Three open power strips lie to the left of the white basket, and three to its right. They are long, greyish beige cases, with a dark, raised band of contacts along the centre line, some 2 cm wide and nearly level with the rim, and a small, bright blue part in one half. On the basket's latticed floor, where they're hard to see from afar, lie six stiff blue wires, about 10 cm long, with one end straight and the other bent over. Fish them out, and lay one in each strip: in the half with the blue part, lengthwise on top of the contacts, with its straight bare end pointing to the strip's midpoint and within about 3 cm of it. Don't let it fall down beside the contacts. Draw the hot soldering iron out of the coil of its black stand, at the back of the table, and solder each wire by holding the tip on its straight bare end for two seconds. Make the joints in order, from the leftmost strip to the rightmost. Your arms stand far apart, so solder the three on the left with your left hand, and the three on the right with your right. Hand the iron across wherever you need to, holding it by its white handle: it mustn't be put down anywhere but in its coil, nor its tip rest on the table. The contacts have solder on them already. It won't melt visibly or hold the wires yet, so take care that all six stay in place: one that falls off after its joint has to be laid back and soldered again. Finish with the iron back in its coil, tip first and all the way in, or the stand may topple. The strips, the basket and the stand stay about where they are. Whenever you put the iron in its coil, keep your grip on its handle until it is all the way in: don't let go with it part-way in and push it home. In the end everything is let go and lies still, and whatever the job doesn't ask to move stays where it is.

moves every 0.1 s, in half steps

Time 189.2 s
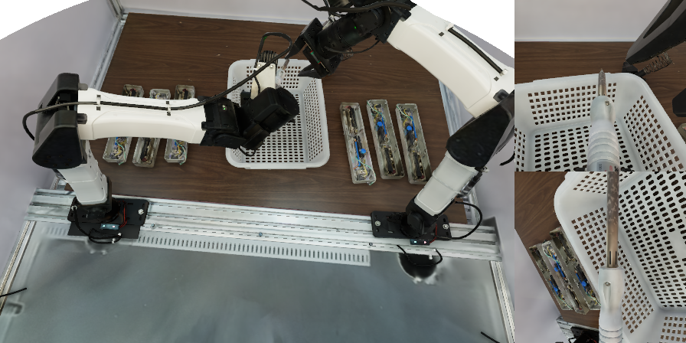C566 R523637375444581518568557454044 L511643364526537589597491476019

L500496502
hold
hold
hold
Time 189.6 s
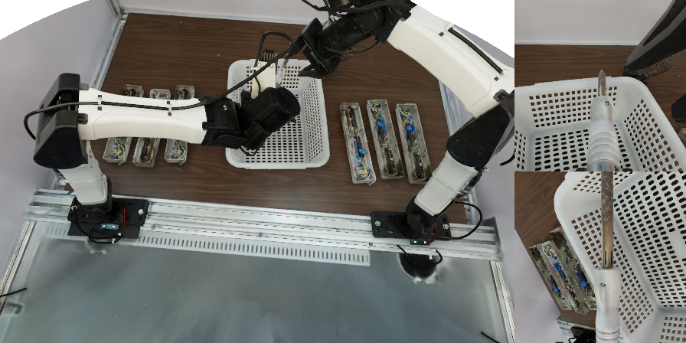C566 R523637375444581518568557455044 L511642364525536590597491477019

hold
R494512503
R489524506
R479542510
R478558512
R476564511
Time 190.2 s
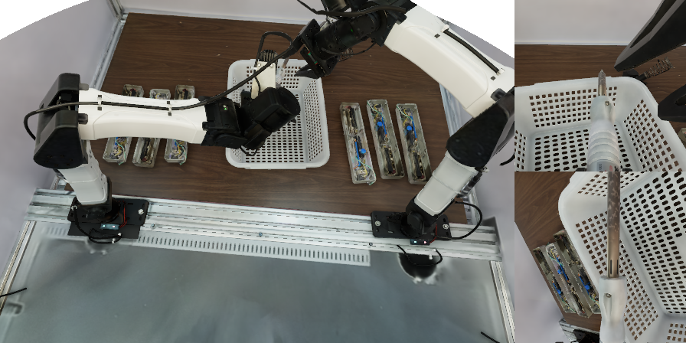C566 R521639377443579520567559455044 L511642364525536590597491477019

R475558509
R475558507495500497500
R477560506493500495500
R480560504493500493500
